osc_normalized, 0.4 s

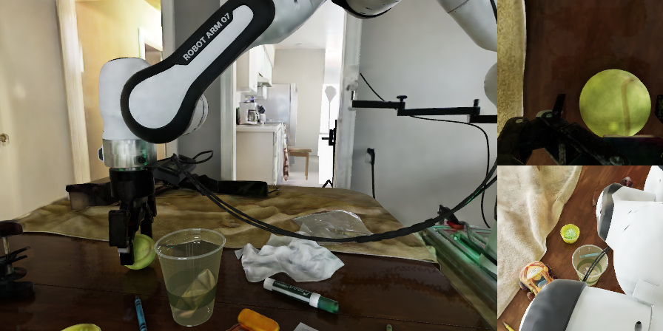R 700 80 29, 0 0 -100, -16 99 0, 89. Camera 404 543 283, 17 -97 -17, -98 -18 0

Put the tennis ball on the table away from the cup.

[-0.042, -0.004, 0.319, 0.000, 0.000, 0.000, -1.00]
